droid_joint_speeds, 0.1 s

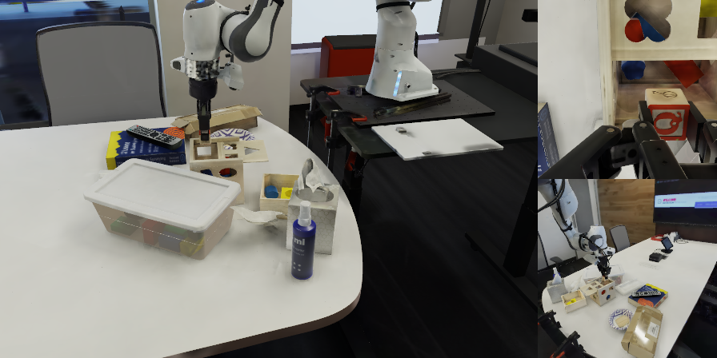R joints 14 37 -2 -113 -2 152 21, 597 128 178, 1 -2 -100, 15 99 -2, 29. Camera 746 1370 786, -22 -83 -52, -97 25 1

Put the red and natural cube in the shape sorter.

[0.00, 0.25, 0.01, 0.05, -0.02, 0.22, 0.02, 1.00]
